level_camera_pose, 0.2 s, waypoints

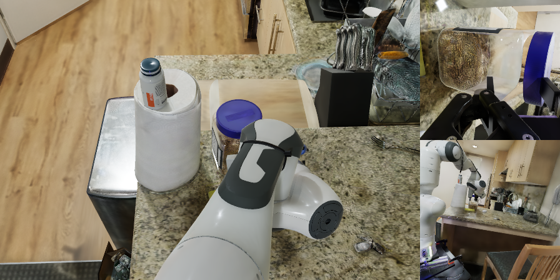R 103 741 549, -26 52 82, -15 -86 50, 58. Camera 903, 1 80 61, 100 -1 0
R526685387474552582485414550058

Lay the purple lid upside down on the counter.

R525682387474556579483417553058
